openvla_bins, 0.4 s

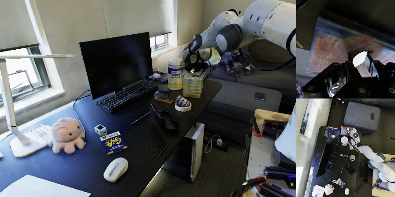R 345 -199 1352, 5 57 82, -99 -6 10, 29. Camera 521, -6 -89 -45

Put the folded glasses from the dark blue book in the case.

128 127 127 128 128 128 58
